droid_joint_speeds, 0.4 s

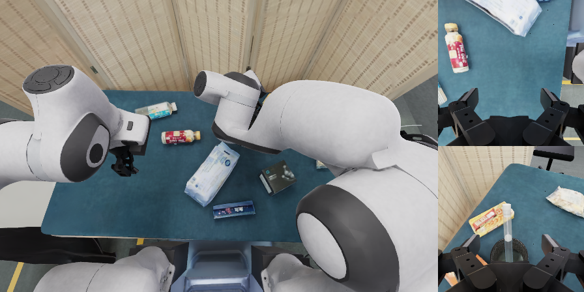R joints 5 18 20 -115 -60 114 82, 592 -153 204, 29 -66 -69, -92 -40 0, 85. L joints 0 -41 0 -153 -1 112 45, 328 244 310, 0 -1 -100, -100 0 0, 85. Camera 135 -14 865, 39 3 -92, 5 -100 -2

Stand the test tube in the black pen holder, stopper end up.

[-0.02, 0.00, 0.02, 0.00, 0.00, 0.00, 0.00, 0.00, 0.00, 0.00, 0.00, 0.00, 0.00, 0.00, 0.00, 0.00]
